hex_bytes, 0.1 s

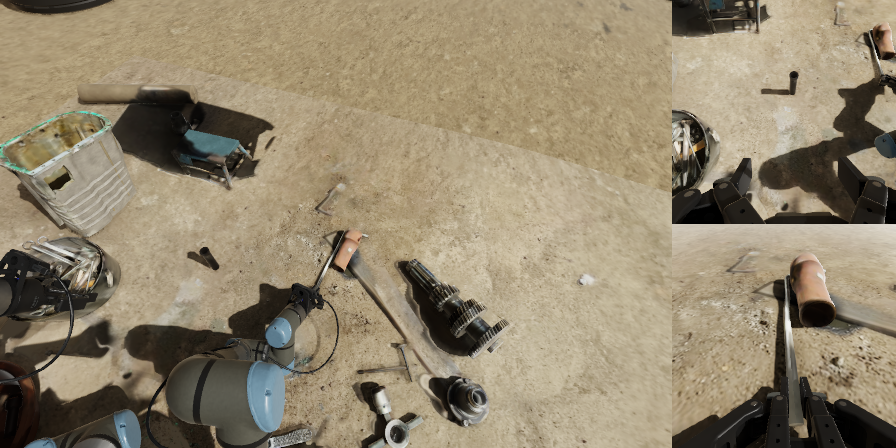R -80 1146 465, 33 61 72, 91 0 -41, 15. L -642 743 301, 17 88 45, 93 1 -38, 87. Camera 1171, 0 83 56, 100 0 0

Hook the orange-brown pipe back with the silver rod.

7D08007BF800800800FFF800800800800800800005
